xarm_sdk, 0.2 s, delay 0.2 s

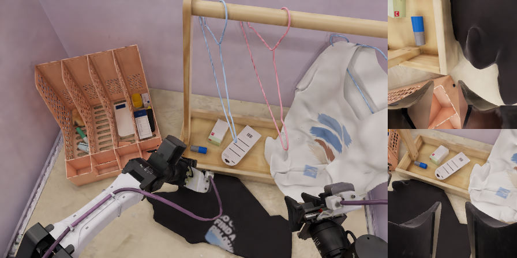R 321 -211 317, 89 34 -30, 35 -94 -1, 35. L 417 89 112, 39 -38 -84, -90 4 -43, 33. Camera 144 3 912, 46 7 -88, 16 -99 1
right.set_servo_cartesian([320.7, -211.2, 317.2, -178.3, -72.3, 19.0])
right.set_gripper_position(340)
left.set_servo_cartesian([416.5, 89.2, 112.2, -152.8, -19.0, -101.9])
left.set_gripper_position(314)

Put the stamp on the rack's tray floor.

right.set_servo_cartesian([320.7, -211.1, 317.0, -178.2, -72.3, 18.9])
right.set_gripper_position(350)
left.set_servo_cartesian([397.4, 98.6, 123.2, -152.0, -19.4, -102.2])
